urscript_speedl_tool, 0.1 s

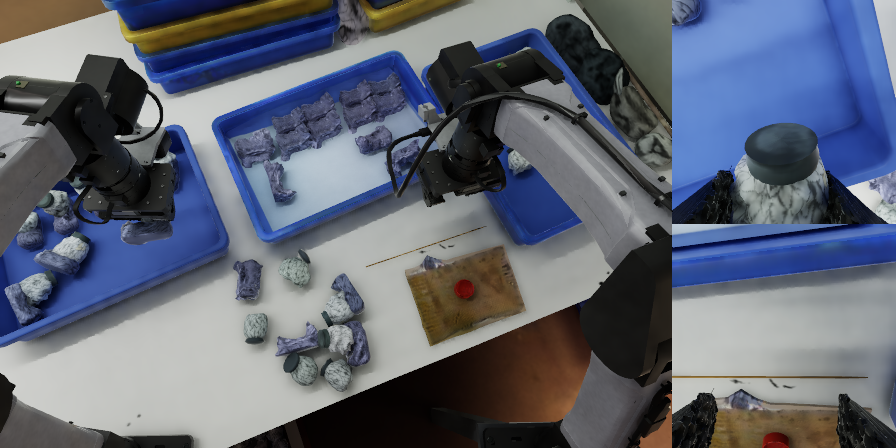R 172 609 274, -1 100 -4, 96 2 29, 62. L -262 578 230, -1 100 0, 100 1 0, 44. Camera 702, 0 94 35, 100 0 0

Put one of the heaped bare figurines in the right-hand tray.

speedl(in_tool([-0.052, -0.122, 0.008, 0.00, -0.01, 0.05]), a=5) # right
rq_move(87) # right
speedl(in_tool([0.006, -0.002, -0.005, 0.00, 0.00, 0.00]), a=5) # left
rq_move(153) # left
